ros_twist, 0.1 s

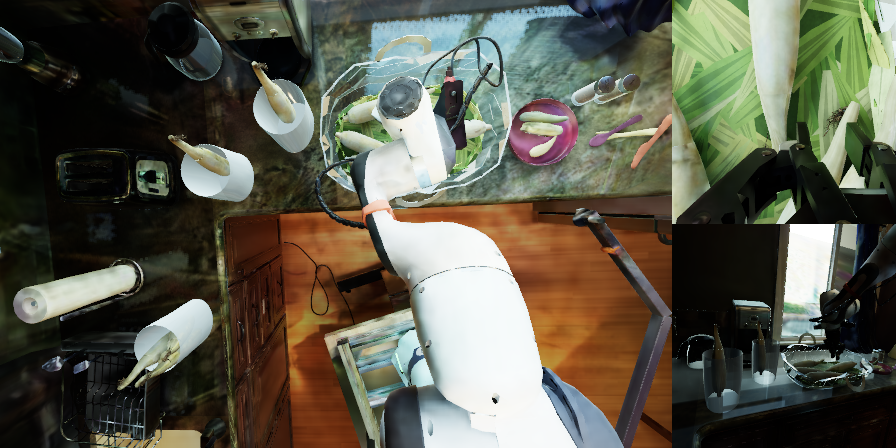R 597 -162 304, -8 -29 -95, -97 23 1, 30. Camera 490 51 1066, -4 9 -100, -31 -95 -7

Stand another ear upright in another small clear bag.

twist: {linear: {x: 0.013, y: -0.048, z: -0.008}, angular: {x: 0.00, y: 0.00, z: 0.00}}
gripper: {position: 0.030}
